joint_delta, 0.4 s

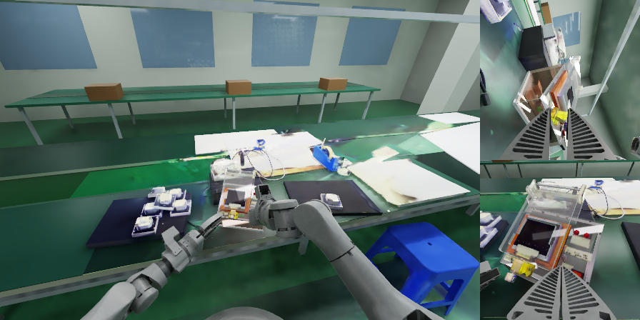R joints -59 -15 -28 -112 49 -61 -41, 467 -29 104, 72 18 -67, 23 -97 -1, 0. L joints 73 30 21 -73 -96 15 -36, 439 111 93, 81 -59 0, -13 -18 97, 30. Base. Camera -117 26 685, 87 0 -50, 0 -100 1

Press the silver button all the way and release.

R501498499502497502502500 L499497501501501499500499 B500500500
